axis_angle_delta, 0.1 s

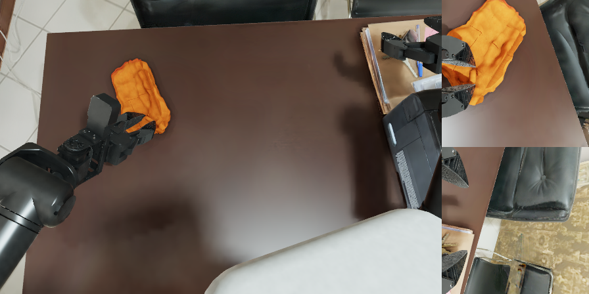R 595 -337 205, 79 20 -58, 27 -96 4, 92. L 487 223 29, 60 -44 -67, -59 -81 -1, 25. Camera 154 64 852, 30 -2 -95, -6 -100 0

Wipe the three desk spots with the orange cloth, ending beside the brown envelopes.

left position: -1.9 -3.5 -0.1; rotation: 0.06 0.24 -0.97 2.1; gripper: 0.0
